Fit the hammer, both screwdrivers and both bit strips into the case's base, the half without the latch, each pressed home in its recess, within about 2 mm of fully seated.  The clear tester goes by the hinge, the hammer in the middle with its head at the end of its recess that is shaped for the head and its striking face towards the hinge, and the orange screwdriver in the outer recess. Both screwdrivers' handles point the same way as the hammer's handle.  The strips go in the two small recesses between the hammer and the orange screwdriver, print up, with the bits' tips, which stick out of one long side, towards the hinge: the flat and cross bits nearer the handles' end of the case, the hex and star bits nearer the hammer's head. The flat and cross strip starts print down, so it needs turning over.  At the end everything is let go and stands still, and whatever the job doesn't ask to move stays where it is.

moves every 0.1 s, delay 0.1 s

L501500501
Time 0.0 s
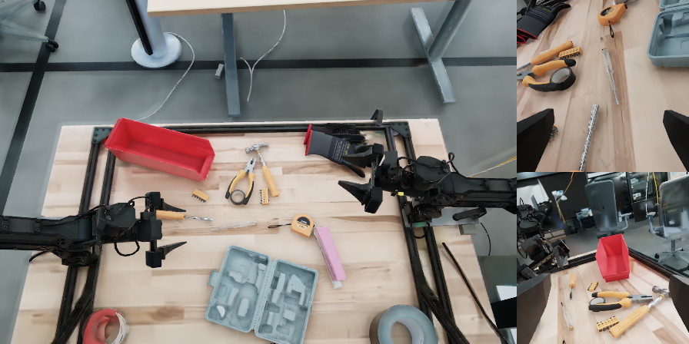C564 R549713359404499528527520594080 L448743326587546517500535406080

L502499502501499503500
L504498504501499506500
L506498507502499510500
L508498509502499512500
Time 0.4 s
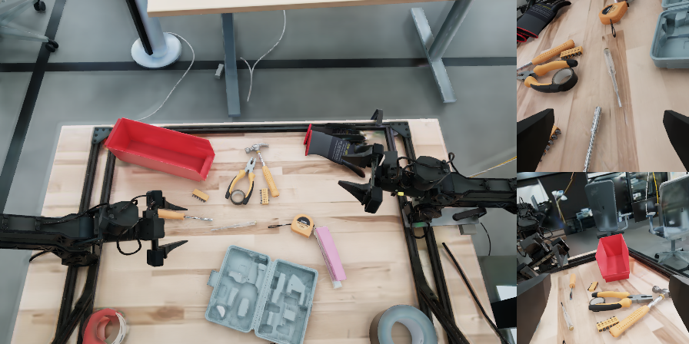C564 R549713359404499528527520594080 L450742327585549518499536407080

L510497510502499515500
L511498512502499517500
L511497514503499519500
L511498515503500521500
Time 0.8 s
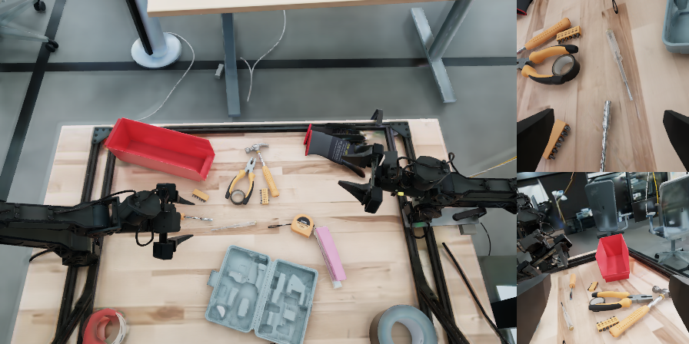C564 R549713359404499528527520594080 L454741331572567520492537407080

L511498516503500522500
L510499517502501523500
L509500518501501524500
L507501518501502525500
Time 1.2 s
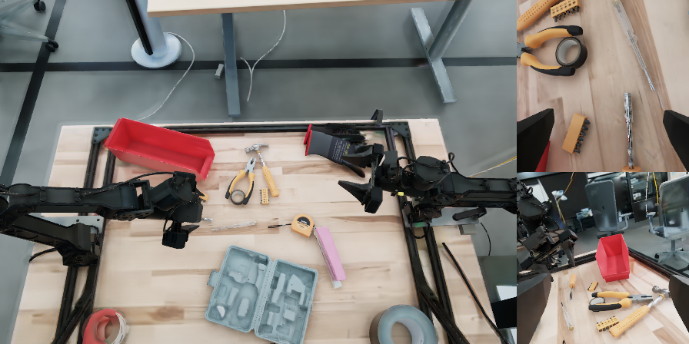C564 R549713359404499528527520594080 L460740337548585522479535408080

L506501517500503524500
L504501517500503524500
L503501516499503524500
L502502515498503523500
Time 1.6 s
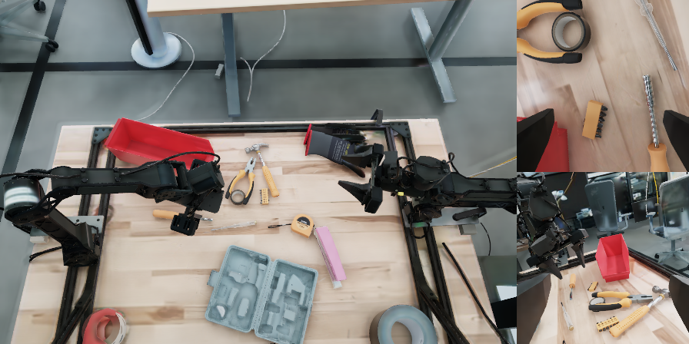C564 R549713359404499528527520594080 L463741344518596520466525409080

L501502515497504521500
L498502514497504520500
L498501512497504518500
L497501510497503516500
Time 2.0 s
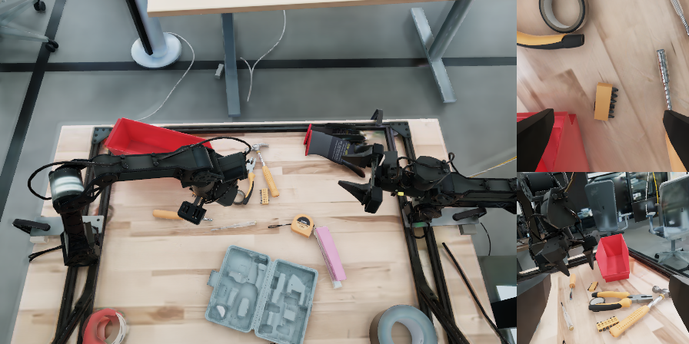C564 R549713359404499528527520594080 L464742350490598515456509411080

L498501509497503513500
L497501507498502511500
L498501505498502508500
L498501503499501505500
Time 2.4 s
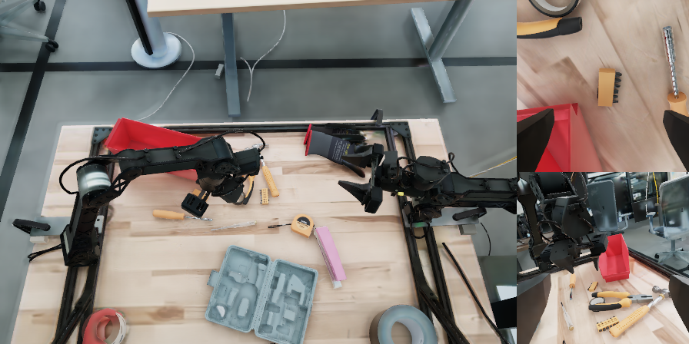C564 R549713359404499528527520594080 L463742353474596512452498412080

hold
hold
hold
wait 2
R495500498504500498470 L500504500500500500466
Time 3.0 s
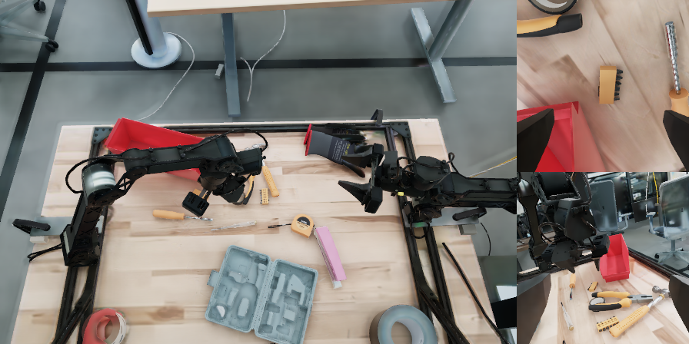C564 R549713359404499528527520594080 L463742354471595512452496413080

R491500496508500497470 L499507500500500500466
R493499496507500498481 L498507499500501501478
R495500497506501498500 L499507500500500500495
R494502497505501497500 L498507500
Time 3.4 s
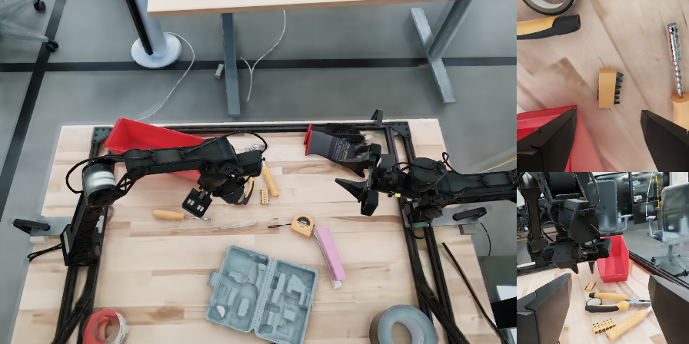C564 R547713358404499528527512595051 L463745354471595512451496413048

R494500497506500498500 L498508500
R494499498505500498500 L498508500
R496500498503500498500 L499505500
R497499498503500499500 L499505500
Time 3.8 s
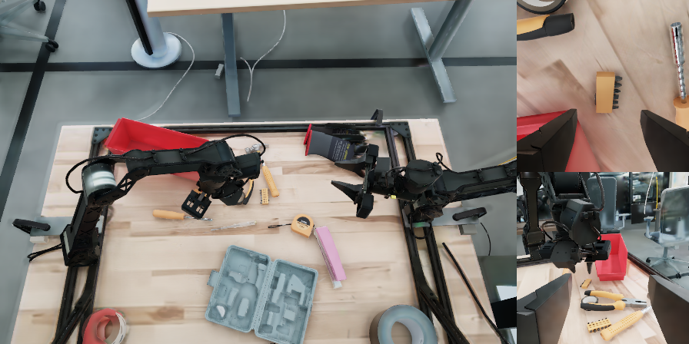C564 R544713357404501528528504596050 L462747354471595512452496413047

R496500498504500499500 L499505499
R496501498504500499500 L498506499
R496500498503500499500 L499505500
R497500499503501498500 L500505500
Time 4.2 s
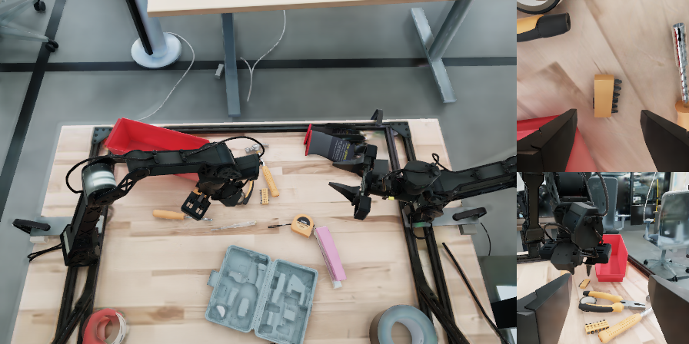C564 R543713356404501528528499596050 L462749353471595512452496413047

R497500499503500498500 L499505500
R497500498503500499500 L499505499500501500500
R498500499 L499503500
R497500498502500499500 L499503500
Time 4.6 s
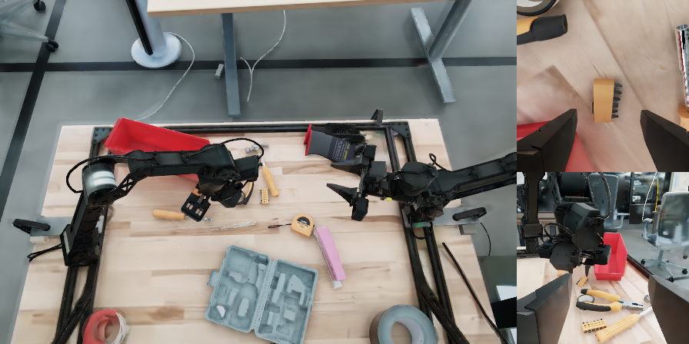C564 R542713356404502529529495596050 L461751353471595512451496413047

R496500498503500498500 L499503500
R496500497504500498500 L499503500
R496500498504500499500 L499503500
R496500499504500499500 L499503500
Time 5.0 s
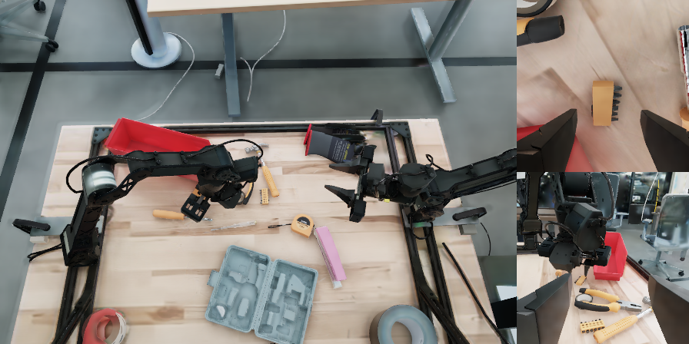C564 R540713355404503529529490595050 L461752353471595512451496413047

R496500499504500499500 L499503499
R498500498 L500502500
hold
hold
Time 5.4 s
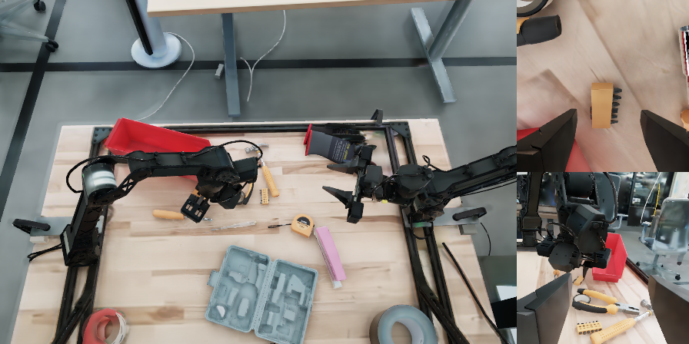C564 R539713354404502529528486595050 L461753353471595512451496413047

hold
hold
R498500500499501500500 L500506501500501500491
R496500499497502500500 L500512501499501500491
R496500499496502500500 L499512501499501500494
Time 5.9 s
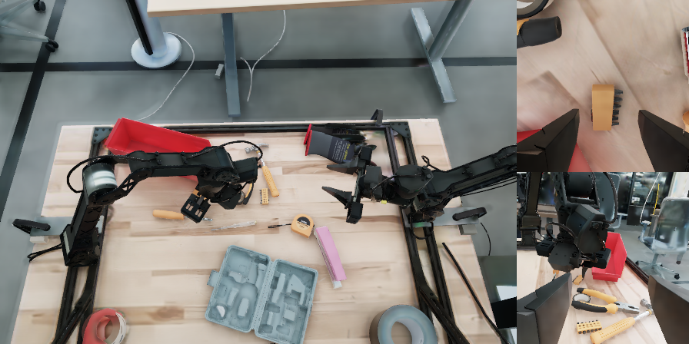C564 R538713354405503530530487595050 L461755354472595512450496413040

R495501498496503500500 L498511501
R492502498495503500500 L499512501
R489502496495503501500 L499510501
R487502496495503501500 L499506501
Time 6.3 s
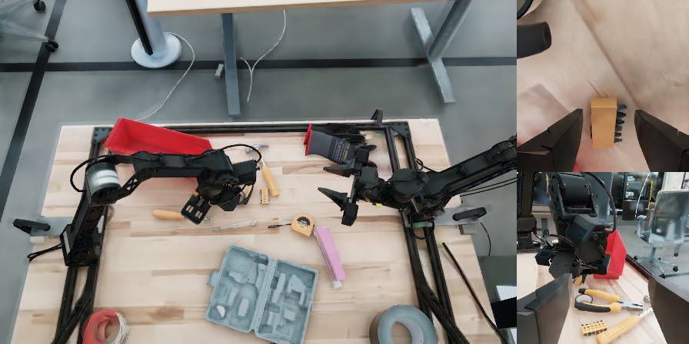C564 R536714353406505533533493594050 L460759354472595512450496414039

R491501497497502501500 L499502500
R491501498497502500500 L499501499500500501461
R488502496496502500500 L499500500500500501461
R488502496496502501500 L499500500500500500474
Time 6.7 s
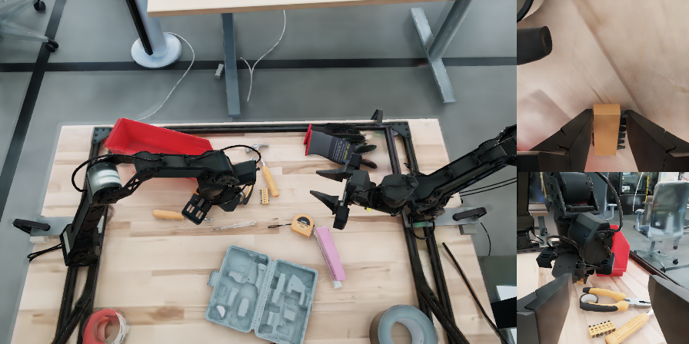C564 R532716352407507536535496593050 L460760354472595512450496414026

R488502496496502501500 L500500500500500500476
R487502496497502501500 L500500500500500500476
R488502496497502500500 L500500500500500500476
R488501496496502501500
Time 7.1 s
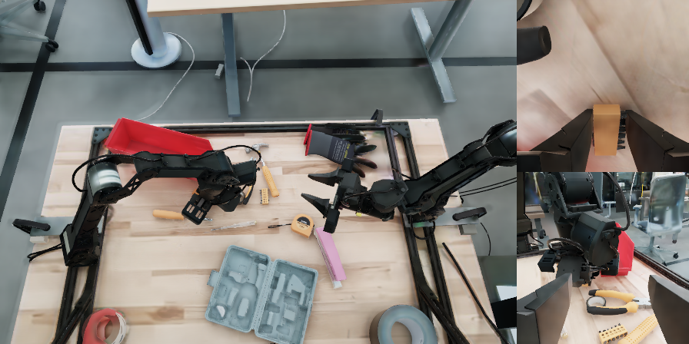C564 R527717350408508538538501592050 L460760354472595512450496414025

R487502495496502501500
R488501496497502501500
R490501497497501500500 L500494499
R491501498497501500500 L501488499
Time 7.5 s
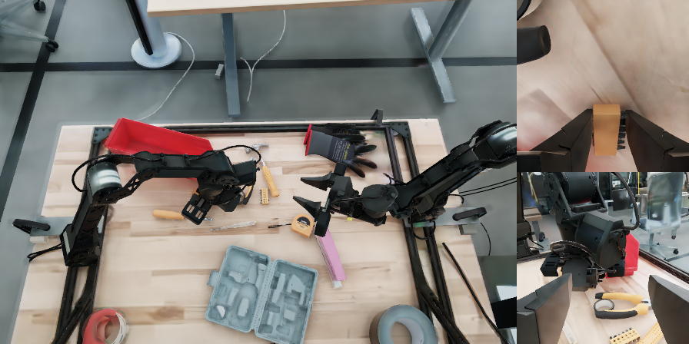C564 R522718348409509540540506591050 L460760354472595512450496414025

R492501497498502501500 L502485499
R492501497498502501500 L503485498
R493501498 L502488498
R492501497498501500500 L503488497498500499490
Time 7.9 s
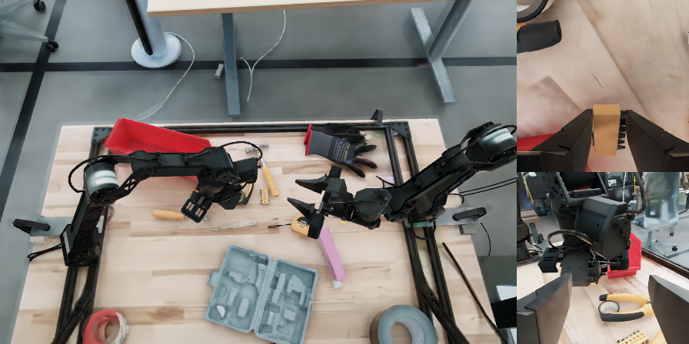C564 R519719348410510542543509590050 L461755354472595512449496414025

R491502496497501500500 L503487496496500498490
R489501496497502501500 L504485496496499498490
R491501497497502501500 L503488497497499498490
R490501497497502501500 L503490497494499497490
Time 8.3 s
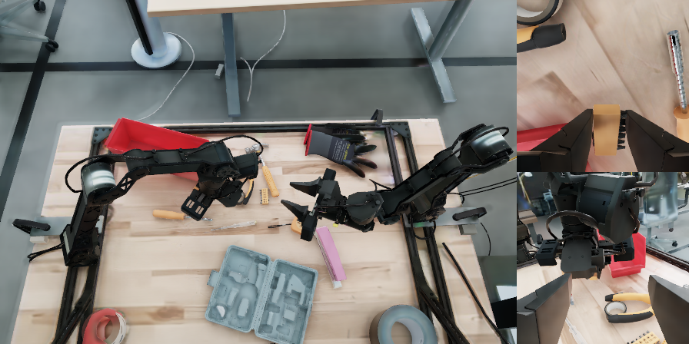C564 R515719346411511543544512589050 L462750353473596508450493413025

R488502496497502501500 L503491496489498494490
R488502497497502501500 L502490496488498494490
R488501496497502501500 L503491495489499494490
R487502496496502501500 L504491495489498494490
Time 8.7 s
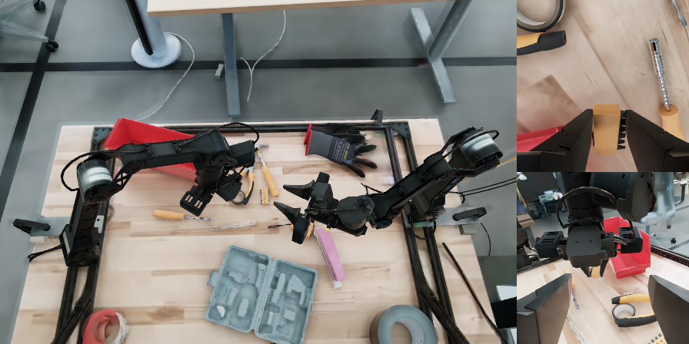C564 R511720345412511545547516587050 L463746352480598494452485413025

R488501496497502501500 L503492495489498494490
R488501495497502501500 L503491494489498493490
R487501495496502501500 L504491494489498493490
R488502496496502501500 L504491495489498493490
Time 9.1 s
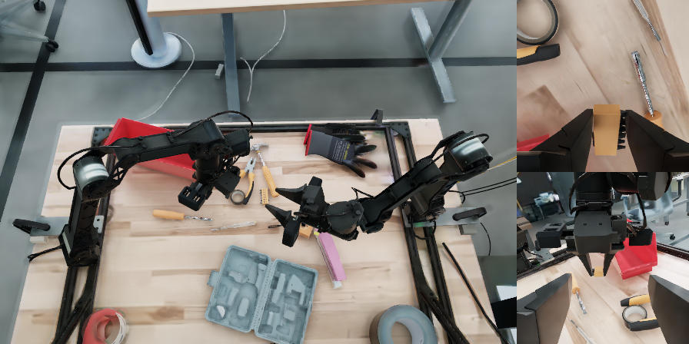C564 R506721343413512547549520585050 L464742350489597479453477415025

R488502496497502501500 L503491495489498493490
R487502496497503501500 L503491494489498493490
R488501496497502501500 L503492494490498493490
R488502496496502502500 L504492494490498492490
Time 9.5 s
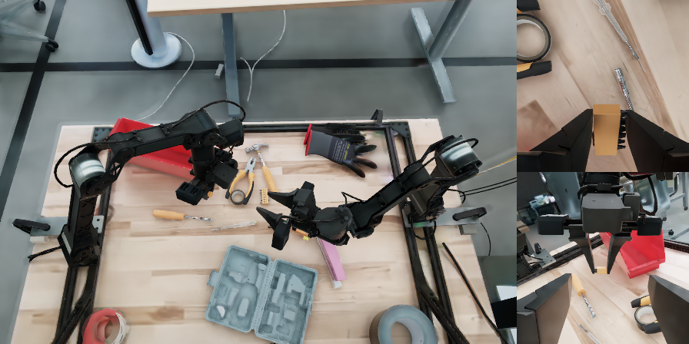C564 R501722341414513550551525582050 L465738349499594465453468418025

R487502495497502502500 L503491494489498492490
R488501496497502501500 L504492495490498493490
R488501496497502501500 L503492495490498493490
R487501496496503501500 L503491494489498492490
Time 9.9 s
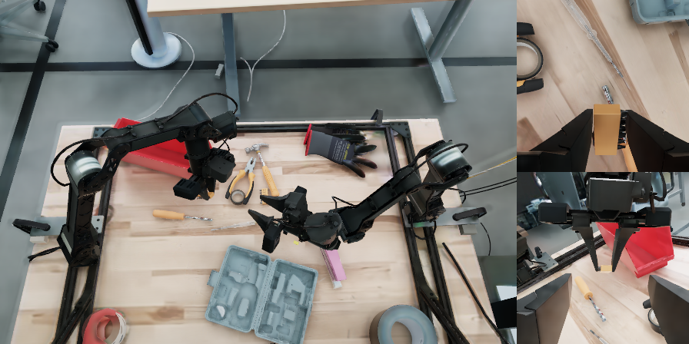C564 R496723340415514551553529580050 L466735348510587452452462421025

R488502496497503501500 L503492494490498492490
R488501496497503502500 L503491494490498492490
R487502496497502502500 L504491494489498492490
R488501496497502501500 L504492494490498492490
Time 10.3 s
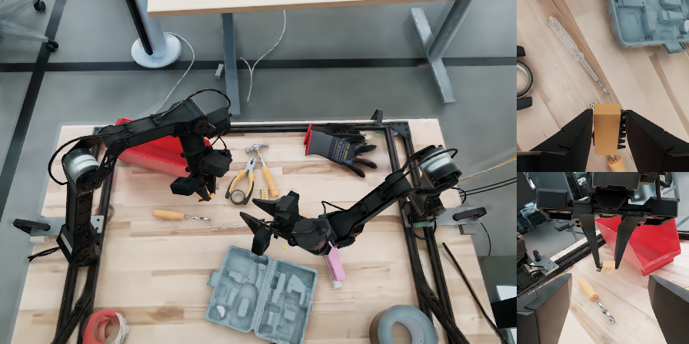C564 R491724338417515554556533576050 L467732346520578441450456425025

R488502495497502501500 L503492494490497492490
R487502496497502501500 L503492494490497492490
R488501496497502502500 L503492494491497492490
R489501496497502502500 L503492495492497492490
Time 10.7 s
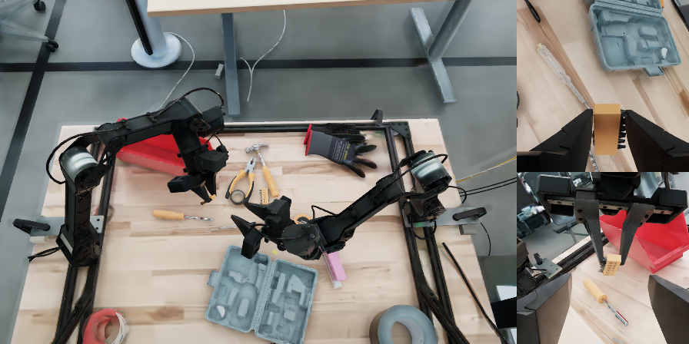C564 R486725336418516556557537573050 L467729344531566432448451430025

R489501496497502502500 L503493495492497493490
R490501497497502501500 L503492495492498493490
R492501498 L502494496493498495490
R493501498498502501500 L502495496493498494490
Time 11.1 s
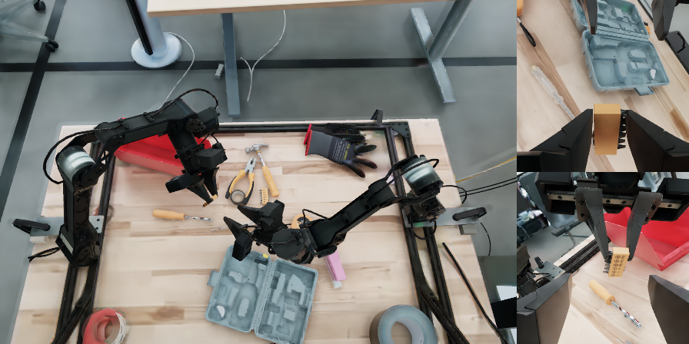C564 R482726335420516557558541570050 L468726343540555427446450433025

R493502498498502501500 L502494496494497494490
R493501497498502501500 L503494496494497494490
R494501498 L502494497494498494490
R496500499499501501500 L501496498495499496490
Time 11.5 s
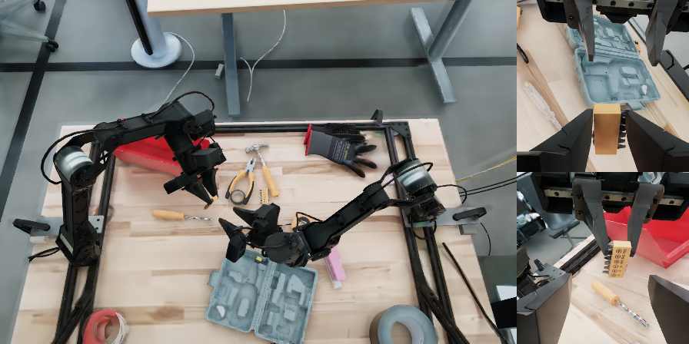C564 R479726334421516559560543568050 L468724342546546424444448435025

R497500499498501501500 L501496497496498496490
R496500499498502501500 L502496497496498496490
R497500499 L502496497495498496490
R497500498499501501500 L503496498495498495490
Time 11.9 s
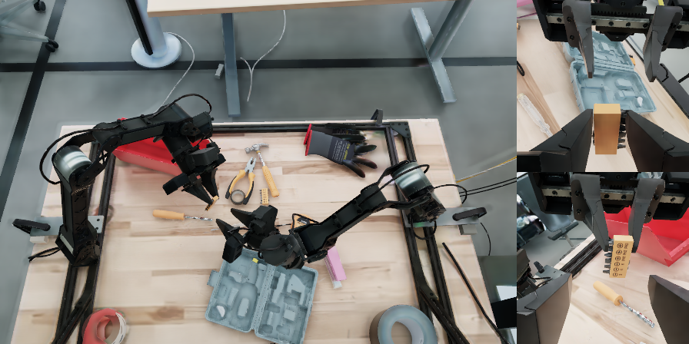C564 R478727334422517560560545566050 L469723341551538423443448437025

R497501499498501501500 L501496497495498496490
R497500498 L501496498496498496490
R498499499498501501500 L502496498496498496490
R498500499 L502495498496498496490
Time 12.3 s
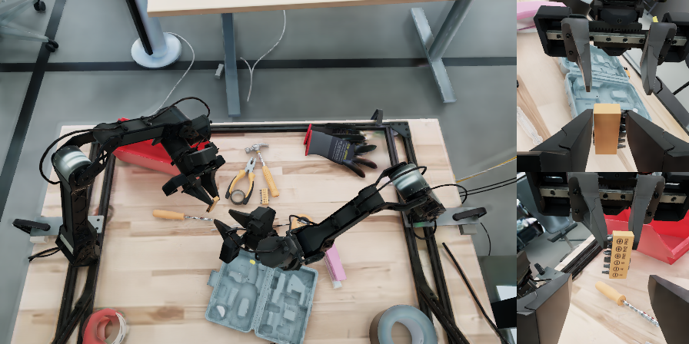C564 R477727333423517561561547564050 L469722340555531422442447438025

R498501500499501501500 L502495497496498495490
R498501500499502501500 L502495497496498495490
L502496497495498495490
R498500499498501501500 L502496497495498496490
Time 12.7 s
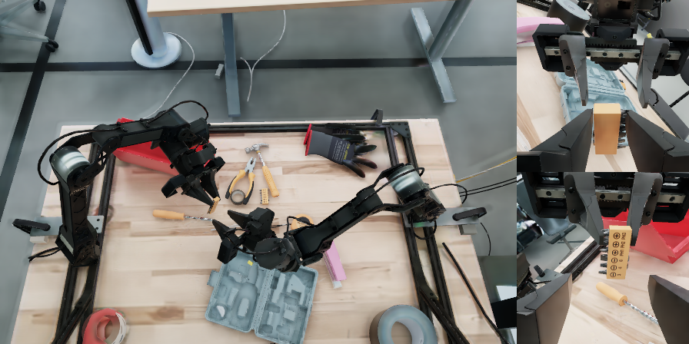C564 R476727333423517562561549562050 L469721339559523422440447440025

L501497498497498498490
hold
hold
hold
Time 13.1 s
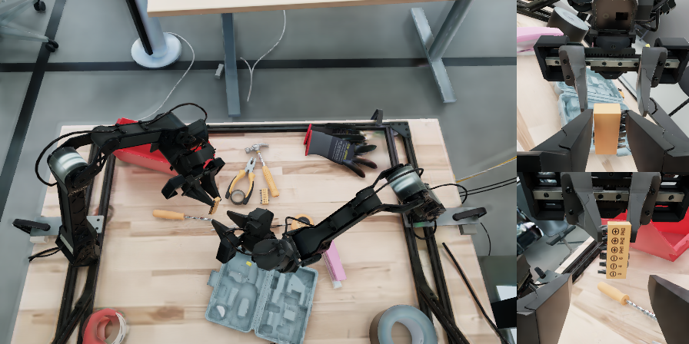C564 R476727333424518562561550561050 L470720339561519423440447440025

hold
R499499503500500501488
R497499505500500501488
R496500506500500501492
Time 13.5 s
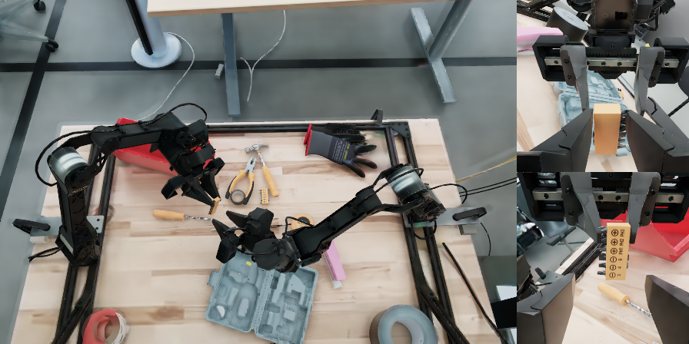C564 R475727333424517562561551561043 L470720339561519423440447440025

R496500505
R497500504
R497500503
R497499503
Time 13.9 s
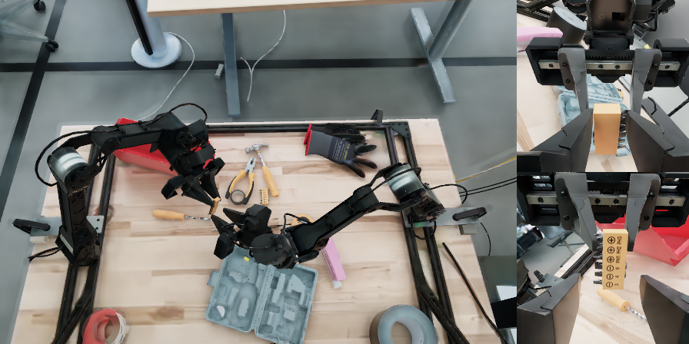C564 R474727336424517562561551561038 L470720339561519423440447440025

R498499502
R498500502
R497500502
R496501503
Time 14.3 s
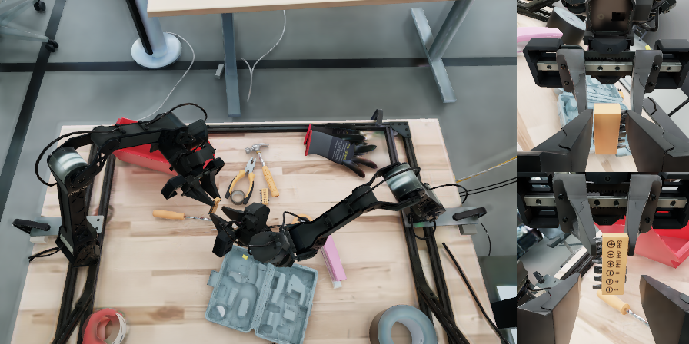C564 R473727337424517562561551561038 L470720339561519423440447440025

R496500503
R497501503
R497500503
R497500501
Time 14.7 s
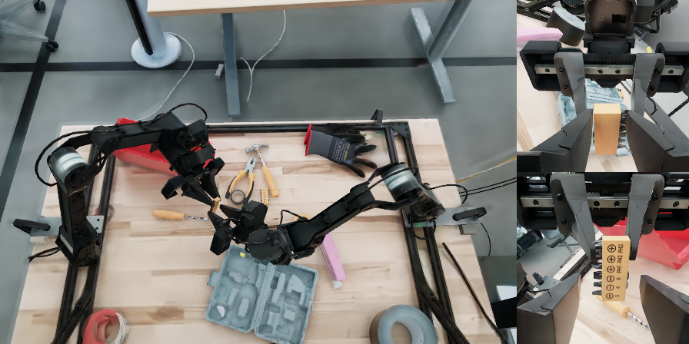C564 R472727338424517562561551561038 L470720339561519423440447440025

R497500501
R497501502
R498500502500500501462
R499500500500500501462
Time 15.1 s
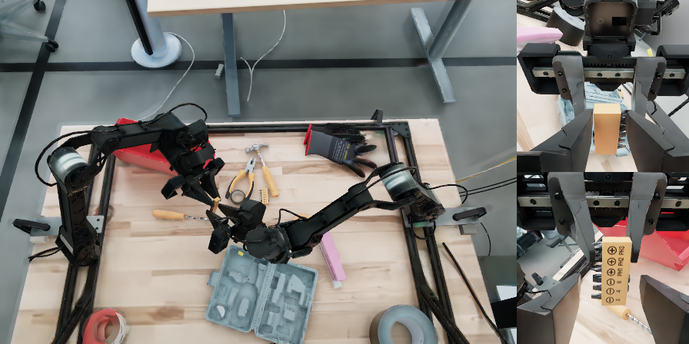C564 R471727339424517562561551561032 L470720339561519423440447440025

R500501499500499500475
R500500500500500500475
R500501499500500500475
L500501500500501500523
L500500501500500499523
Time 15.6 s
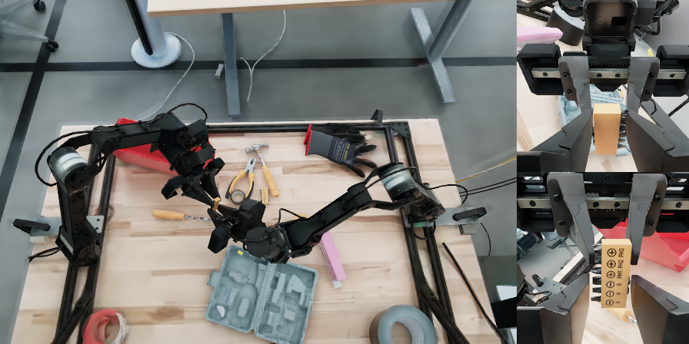C564 R471727339424516563561551561026 L470720339561519423440447440026

L500500500500500500520
hold
hold
hold
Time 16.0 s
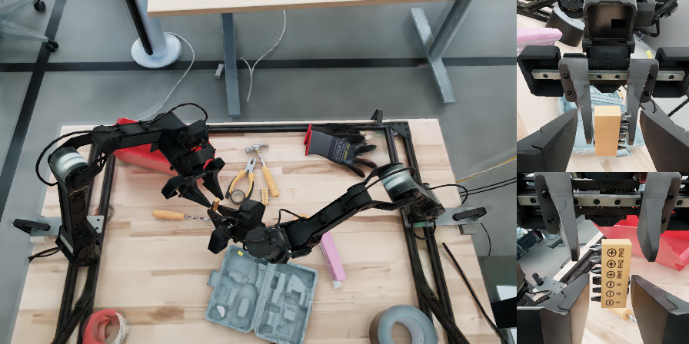C564 R471728339424516562561551561026 L470720339561518423440447440046

hold
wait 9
L499501502501500499500
L496502506503500497500
L491504510505499496500
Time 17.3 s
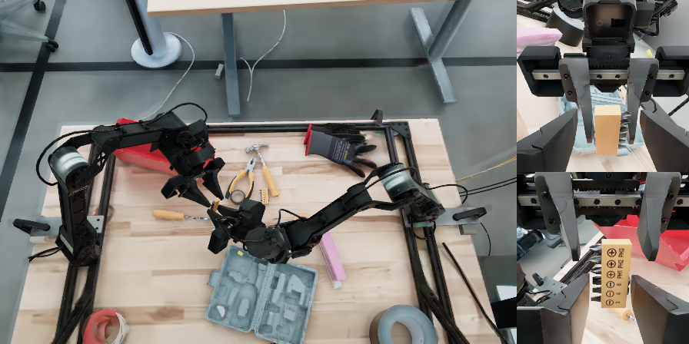C564 R471728339424516562560551561026 L469720339561519423439448440046

L488504513508499494500
L486504515509500493500
L485503515509500492500
L485503513507501493500
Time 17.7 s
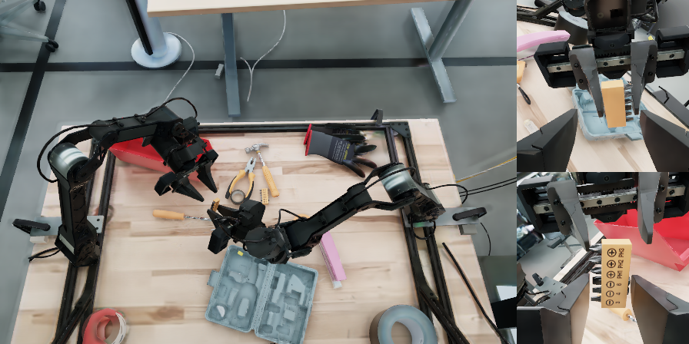C564 R471728339424516562560551561026 L464721344563521425436460435047

L488502510506501495500
L493500506504500497500
L497500502
hold
